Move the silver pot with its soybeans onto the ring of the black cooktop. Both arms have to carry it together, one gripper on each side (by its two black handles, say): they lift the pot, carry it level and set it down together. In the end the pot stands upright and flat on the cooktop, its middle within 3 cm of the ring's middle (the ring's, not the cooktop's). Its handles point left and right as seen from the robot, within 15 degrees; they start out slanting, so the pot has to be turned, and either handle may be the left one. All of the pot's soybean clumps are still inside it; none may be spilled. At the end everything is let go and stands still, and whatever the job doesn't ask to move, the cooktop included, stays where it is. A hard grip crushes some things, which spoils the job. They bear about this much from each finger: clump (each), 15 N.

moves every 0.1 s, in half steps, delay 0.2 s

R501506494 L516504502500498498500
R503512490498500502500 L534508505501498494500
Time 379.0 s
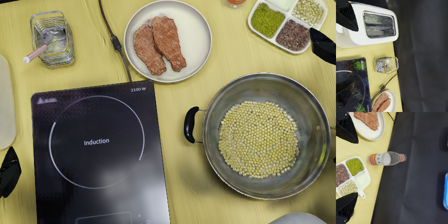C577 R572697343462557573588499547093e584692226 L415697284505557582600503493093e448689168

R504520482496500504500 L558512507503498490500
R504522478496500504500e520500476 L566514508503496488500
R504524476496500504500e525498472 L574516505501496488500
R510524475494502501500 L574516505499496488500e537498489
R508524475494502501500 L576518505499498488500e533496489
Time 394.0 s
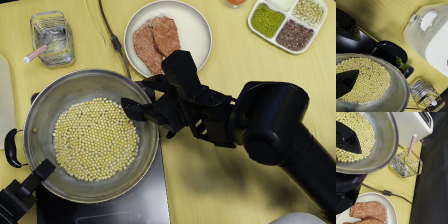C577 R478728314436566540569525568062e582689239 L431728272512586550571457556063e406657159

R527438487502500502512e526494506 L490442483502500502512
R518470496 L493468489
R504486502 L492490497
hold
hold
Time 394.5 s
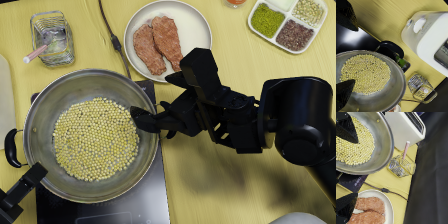C577 R484715310436565541569525568093e586689239 L429716268512586550571457555093e407654154

hold
hold
hold
hold
hold
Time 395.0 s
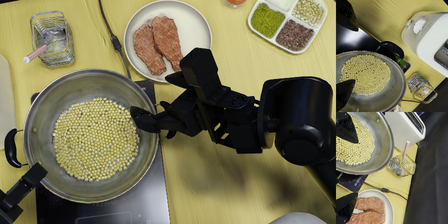C577 R484715310436565541569525568093e586689239 L429716267512586550571457555093e407654154

hold
hold
hold
hold
hold
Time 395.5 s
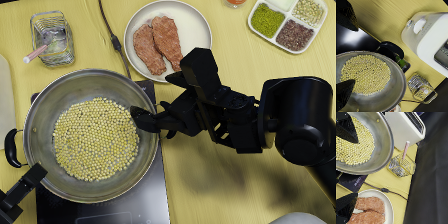C577 R484715310436565541569525568093e586689239 L429716267512586550571457556093e407654154

hold
hold
hold
hold
hold
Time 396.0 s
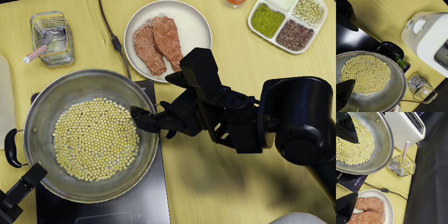C577 R484715310436565541569525568093e586689239 L429716267512586550571457556093e407654154

done
